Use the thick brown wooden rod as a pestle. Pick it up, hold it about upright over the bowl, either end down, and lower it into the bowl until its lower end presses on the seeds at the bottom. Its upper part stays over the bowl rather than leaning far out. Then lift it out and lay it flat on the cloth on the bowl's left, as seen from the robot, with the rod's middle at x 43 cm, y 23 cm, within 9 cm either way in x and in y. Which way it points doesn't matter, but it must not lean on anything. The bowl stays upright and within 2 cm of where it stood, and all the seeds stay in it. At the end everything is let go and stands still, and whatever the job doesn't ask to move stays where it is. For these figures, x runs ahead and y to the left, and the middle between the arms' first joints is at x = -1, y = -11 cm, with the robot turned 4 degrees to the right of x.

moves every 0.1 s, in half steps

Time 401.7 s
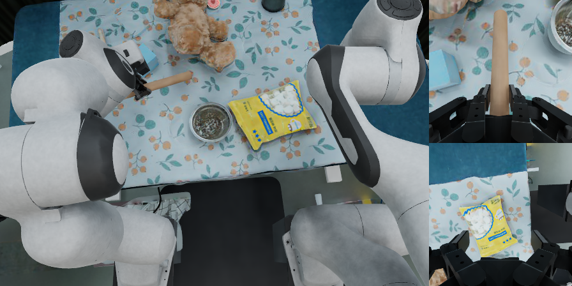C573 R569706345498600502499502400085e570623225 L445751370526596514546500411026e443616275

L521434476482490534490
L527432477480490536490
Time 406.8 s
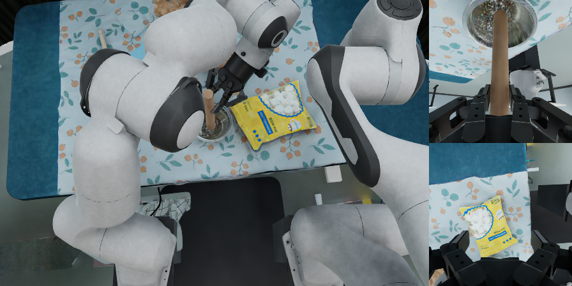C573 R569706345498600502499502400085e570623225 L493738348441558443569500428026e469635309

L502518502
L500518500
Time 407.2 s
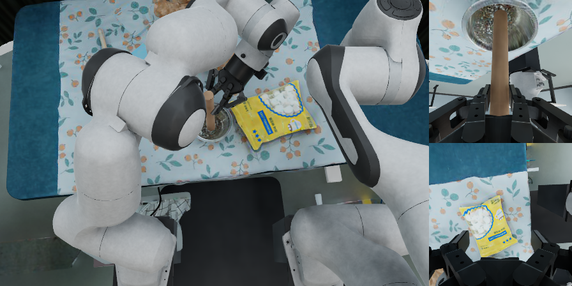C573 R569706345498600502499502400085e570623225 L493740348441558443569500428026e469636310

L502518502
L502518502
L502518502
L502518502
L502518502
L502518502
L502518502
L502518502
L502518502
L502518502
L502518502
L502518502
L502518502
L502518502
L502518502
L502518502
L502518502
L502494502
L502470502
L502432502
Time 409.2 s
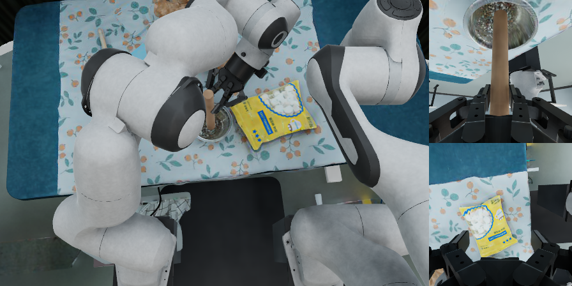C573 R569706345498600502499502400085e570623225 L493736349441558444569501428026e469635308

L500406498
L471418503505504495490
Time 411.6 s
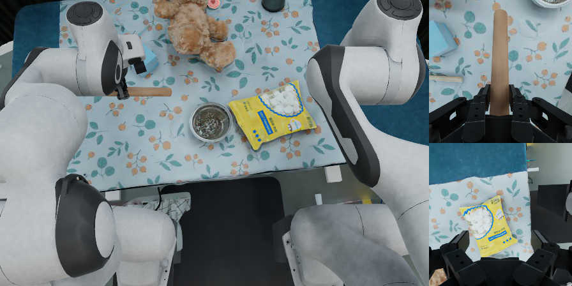C573 R569706345498600502499502400085e570623225 L433733359497600499534500406026e441615254

L455530507509508479490
L462532512509512475490
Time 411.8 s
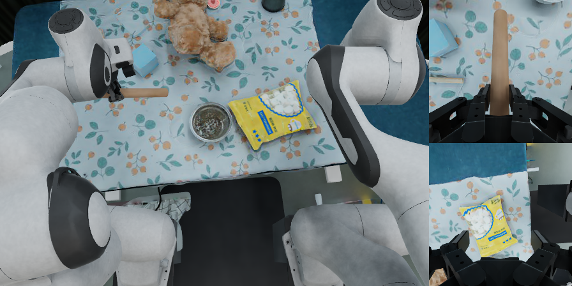C573 R569706345498600502499502400085e570623225 L428736359507600502530500405026e439615256

L460528512507508479490
L456532511507510479490
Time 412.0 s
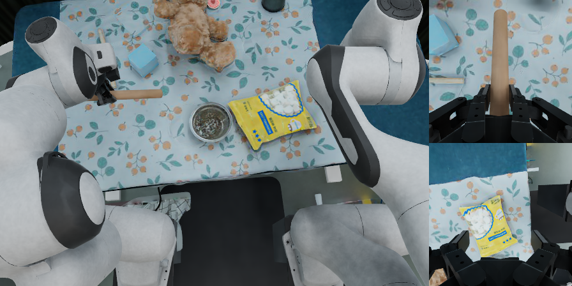C573 R569706345498600502499502400085e570623225 L423740359514599504527500404026e437615260

L466532516507514475490
L460534512505508478490
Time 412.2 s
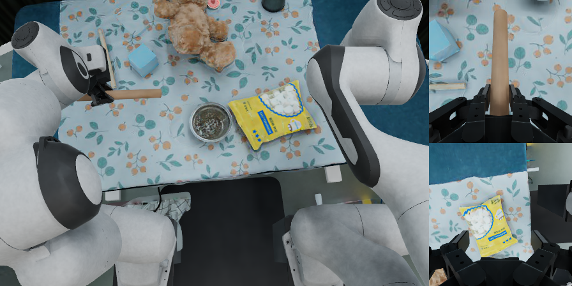C573 R569706345498600502499502400085e570623225 L418744360524597505523500403026e436615265

L461538510505508478490
L474538515505512472490
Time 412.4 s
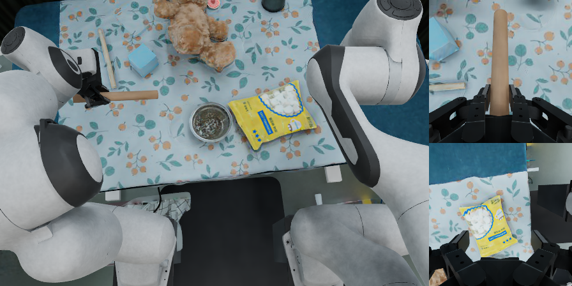C573 R569706345498600502499502400085e570623225 L416747361532595506519500402026e435616271

L465538510505508478490
L465542510504510480490
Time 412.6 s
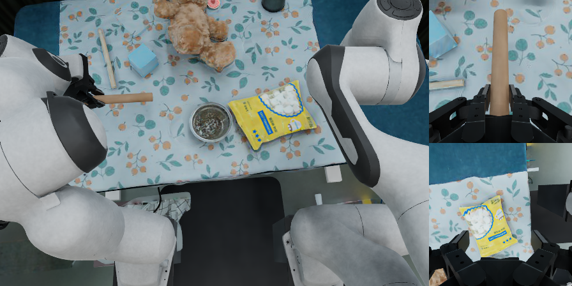C573 R569706345498600502499502400085e570623225 L412752361539592506516500401026e436618281

L480544514505512472490
L471544509503508476490
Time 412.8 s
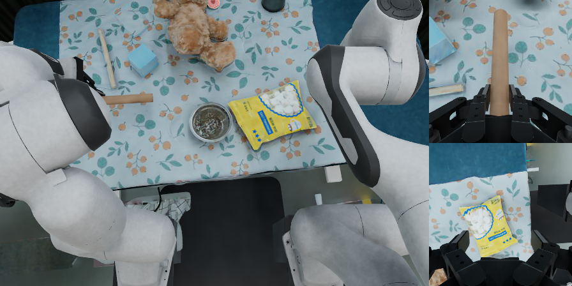C573 R569706345498600502499502400085e570623225 L409757361548588505512500401026e435620289

L473552511502506484490
L492542513504506484490
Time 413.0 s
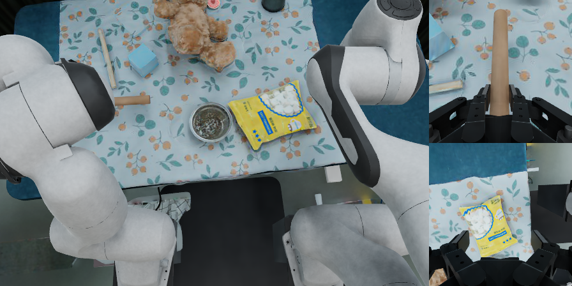C573 R569706345498600502499502400085e570623225 L408760362551586505510500400026e435623296

L485554504502506484490
L485534504501504492490
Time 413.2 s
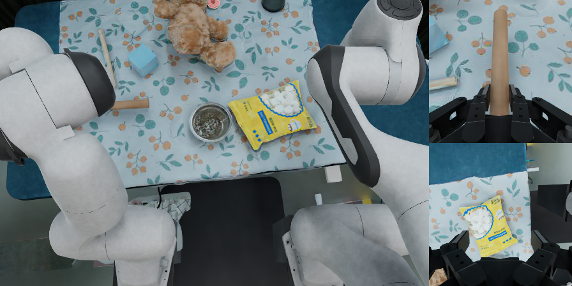C573 R569706345498600502499502400085e570623225 L406767362556582503507499400026e433628304

L499520510
L503518506
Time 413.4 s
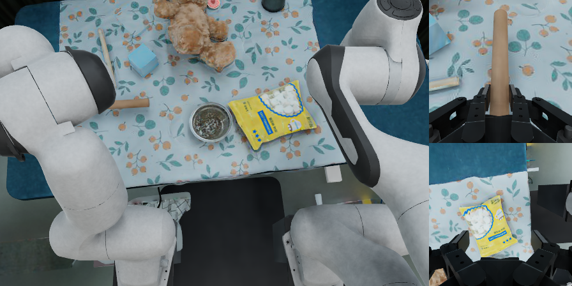C573 R569706345498600502499502400085e570623225 L406767363557582504506500400026e433629306

L498532500
L496530502
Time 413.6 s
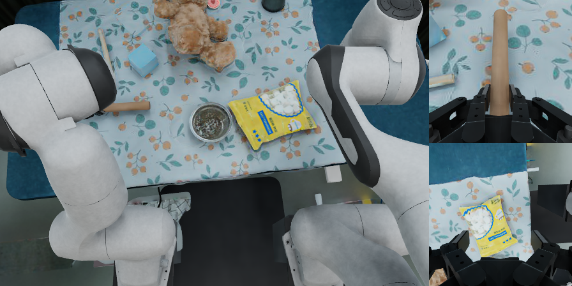C573 R569706345498600502499502400085e570623225 L406771362557582504507500400026e433631308

L497520506
L497510506
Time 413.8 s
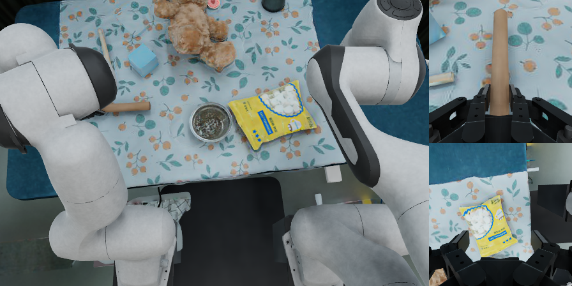C573 R569706345498600502499502400085e570623225 L406773362557582504507500400026e432632310

L500512504
L500514504
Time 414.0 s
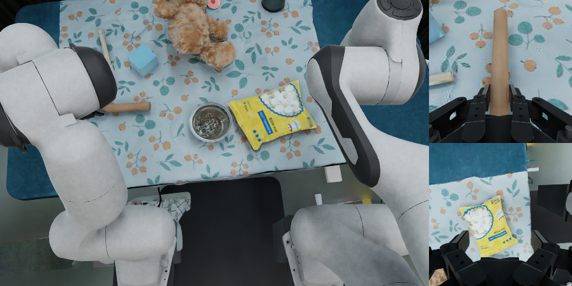C573 R569706345498600502499502400085e570623225 L406773363557582504507500400026e432632310

L500518502
L498518502
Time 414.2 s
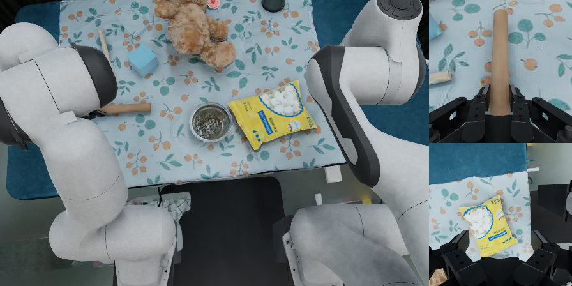C573 R569706345498600502499502400085e570623225 L406775362557582504506500400026e432633311

L498512504
L498506504
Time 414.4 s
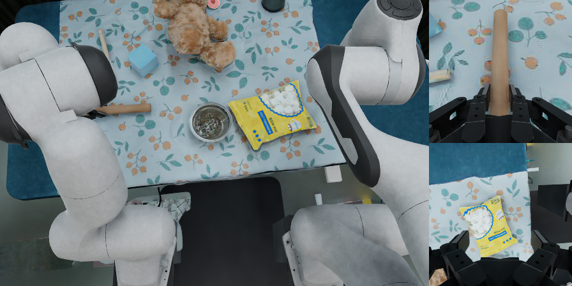C573 R569706345498600502499502400085e570623225 L406776362557582504507500400026e432634312

L500502504
L500502504
hold
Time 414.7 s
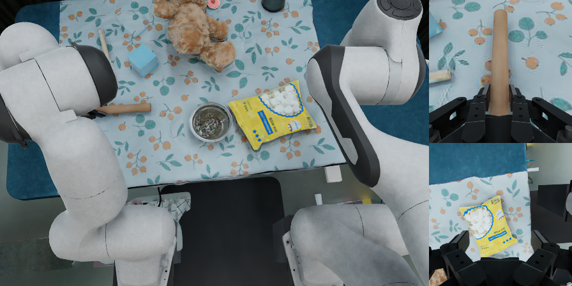C573 R569706345498600502499502400085e570623225 L406776363557582504507500400026e432634312

hold
L498502500500500500527
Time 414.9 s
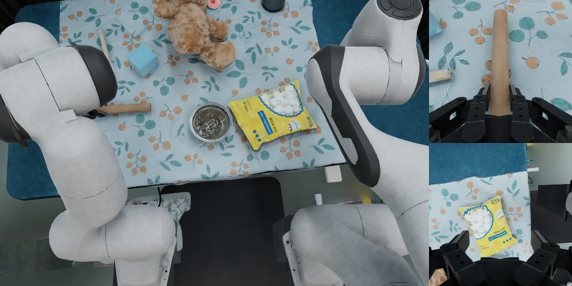C573 R569706345498600502499502400085e570623225 L406776363557582504507500400026e432634312

L500500500500500498527
L500500500500500498527
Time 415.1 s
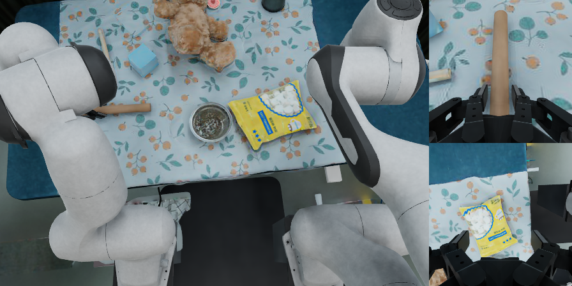C573 R569706345498600502499502400085e570623225 L406776363557582504507500400039e431634312

L500500500500500500518
L500502500500500500509
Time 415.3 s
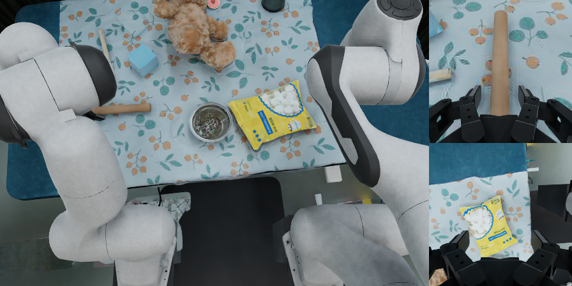C573 R569706345498600502499502400085e570623225 L406776363557582504507500400053e431634312

hold
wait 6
L496472500
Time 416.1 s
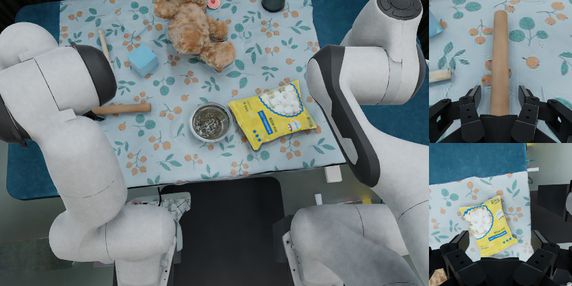C573 R569706345498600502499502400085e570623225 L406776363558582504507500400053e431634311

L492446499
L484414498
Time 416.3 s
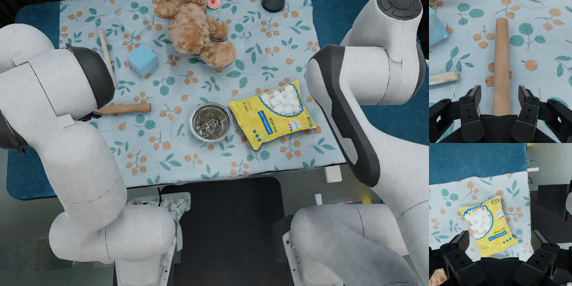C573 R569706345498600502499502400085e570623225 L404769363558582505507501400053e431631308

L479408493
L477424493
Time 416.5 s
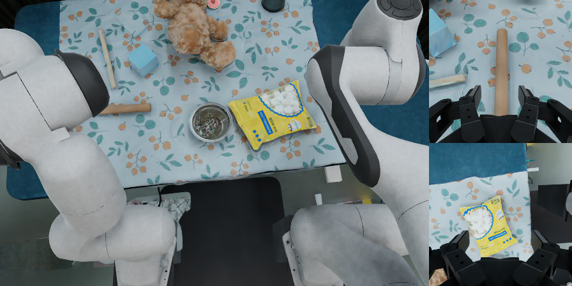C573 R569706345498600502499502400085e570623225 L402760363558581505507501400053e431627302

L476438495
L488470497
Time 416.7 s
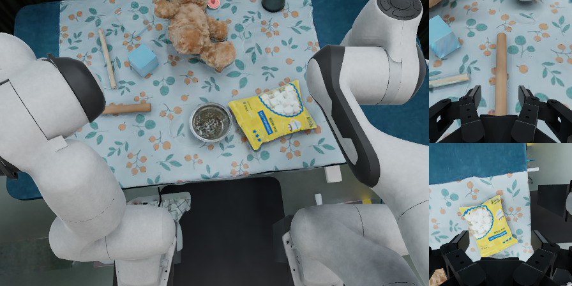C573 R569706345498600502499502400085e570623225 L399754363558582505507501400053e431625298

L496490498
L502504498
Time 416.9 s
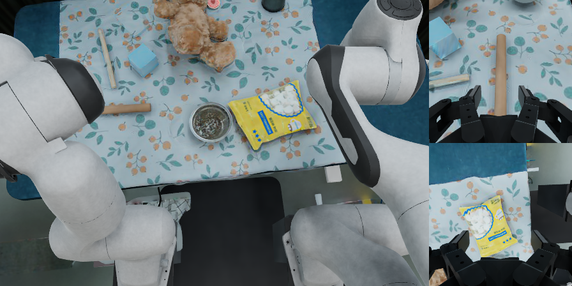C573 R569706345498600502499502400085e570623225 L399754362558581505507501400053e431625298

hold
hold
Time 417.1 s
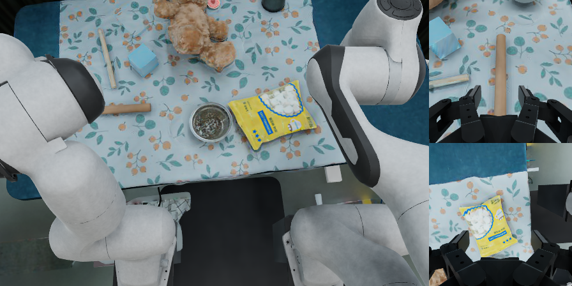C573 R569706345498600502499502400085e570623225 L399754362558581504507501400053e431625298

hold
hold
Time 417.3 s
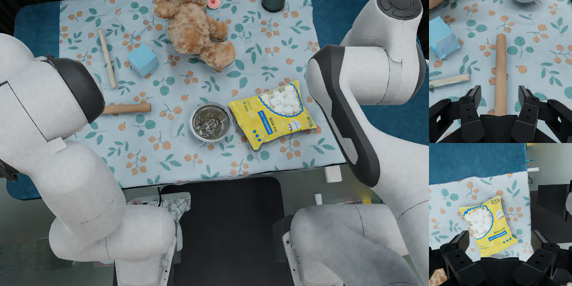C573 R569706345498600502499502400085e570623225 L399754363558582504507501400053e431625298

hold
hold
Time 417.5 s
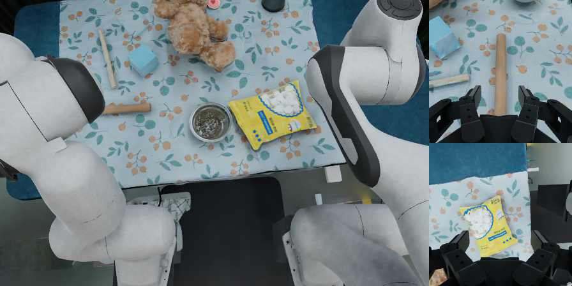C573 R569706345498600502499502400085e570623225 L399754363558582504507500400053e431625298

hold
hold
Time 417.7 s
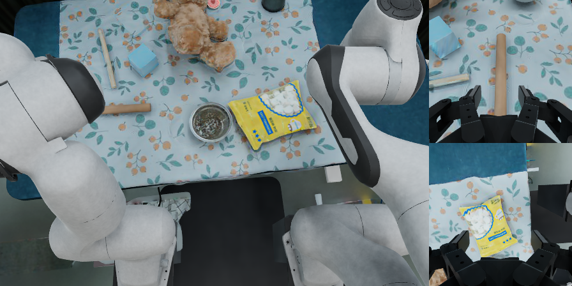C573 R569706345498600502499502400085e570623225 L399754363558582504507500400053e431625298

hold
hold
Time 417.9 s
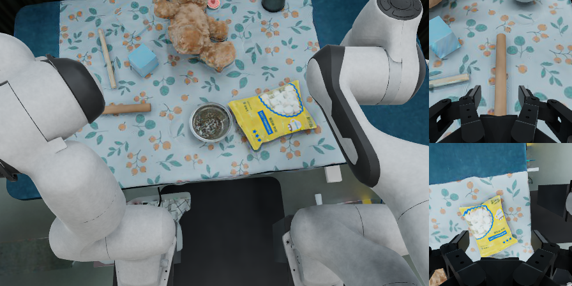C573 R569706345498600502499502400085e570623225 L399754363558582504507500400053e431625298

hold
hold
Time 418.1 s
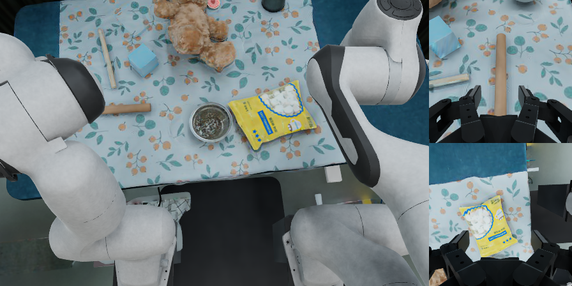C573 R569706345498600502499502400085e570623225 L399754363558582504507500400053e431625298

done
